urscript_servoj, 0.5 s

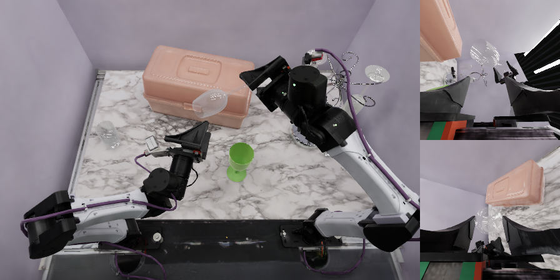R joints 38 73 87 -30 18 61, 325 -76 414, 91 32 -25, -1 -59 -80, 66. L joints -65 62 23 59 -48 -77, 235 56 314, 94 -25 23, -22 9 97, 91. Camera -164 56 955, 50 -2 -87, -2 -100 2
servoj([0.6639, 1.2654, 1.5234, -0.5178, 0.3228, 1.0596]) # right
rq_move(70) # right
servoj([-1.1367, 1.0757, 0.3962, 1.0350, -0.8433, -1.3358]) # left
rq_move(1) # left

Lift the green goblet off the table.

servoj([0.4670, 1.2905, 1.6442, -0.7057, 0.2203, 0.5825]) # right
rq_move(184) # right
servoj([-1.1071, 1.1438, 0.2851, 1.0812, -0.5604, -0.8715]) # left
rq_move(0) # left
